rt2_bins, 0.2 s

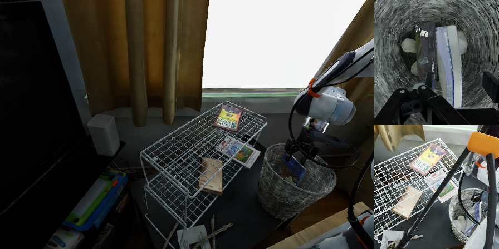R 355 -229 257, -19 29 -94, 43 88 18, 68. Camera 22 457 869, 73 -31 -61, -35 -94 6

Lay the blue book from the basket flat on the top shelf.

0 128 128 128 128 127 128 179
